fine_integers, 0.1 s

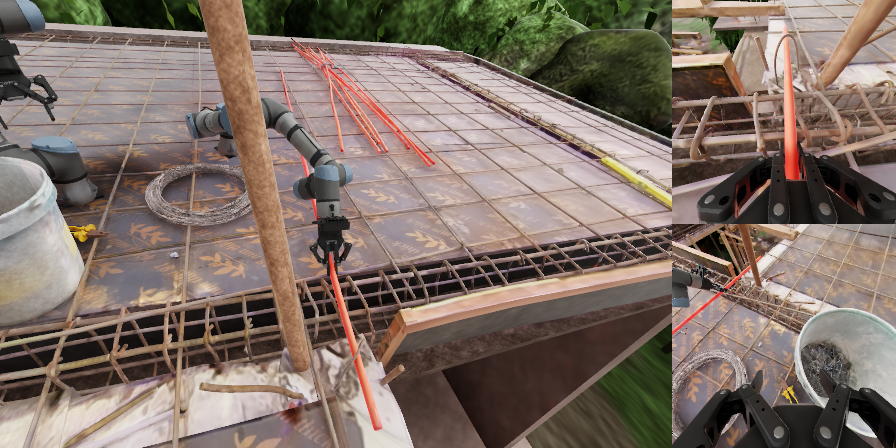R 371 -404 426, 49 2 -87, 0 -100 -2, 88. L 977 70 64, 52 -35 -78, -56 -83 0, 21. Camera 1401 -472 796, -49 61 -62, 72 68 10
37097,-40375,42552,-30154,76,-7943,8756,97736,7035,6400,26729,-8246,9377,2087

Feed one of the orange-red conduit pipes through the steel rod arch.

37098,-40380,42556,-30155,77,-7945,8760,97883,6916,6401,26718,-8246,9394,0
